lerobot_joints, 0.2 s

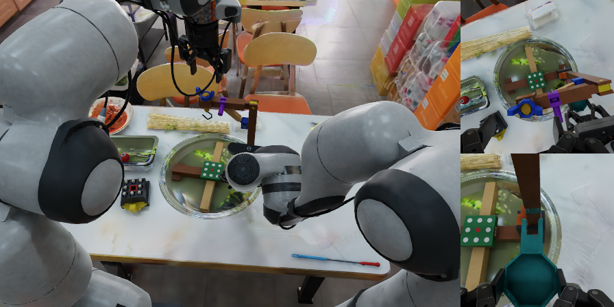R joints 16 2 16 -147 -70 163 102, 437 -10 126, 50 -3 -87, -9 -100 -2, 64. L joints -14 1 -4 -93 2 96 4, 556 118 447, 6 1 -100, -37 -93 -3, 74. Camera -120 -2 952, 63 5 -78, 8 -100 0
{"right_j1.pos": 15.6, "right_j2.pos": 2.0, "right_j3.pos": 15.5, "right_j4.pos": -146.9, "right_j5.pos": -70.4, "right_j6.pos": 162.6, "right_j7.pos": 102.2, "right_grip.pos": 71, "left_j1.pos": -13.7, "left_j2.pos": 0.8, "left_j3.pos": -3.6, "left_j4.pos": -92.6, "left_j5.pos": 2.1, "left_j6.pos": 96.1, "left_j7.pos": 4.2, "left_grip.pos": 82}

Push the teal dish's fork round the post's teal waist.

{"right_j1.pos": 15.6, "right_j2.pos": 1.8, "right_j3.pos": 15.6, "right_j4.pos": -147.0, "right_j5.pos": -70.3, "right_j6.pos": 162.6, "right_j7.pos": 101.6, "right_grip.pos": 27, "left_j1.pos": -13.7, "left_j2.pos": 0.8, "left_j3.pos": -3.6, "left_j4.pos": -92.6, "left_j5.pos": 2.1, "left_j6.pos": 96.1, "left_j7.pos": 4.2, "left_grip.pos": 83}
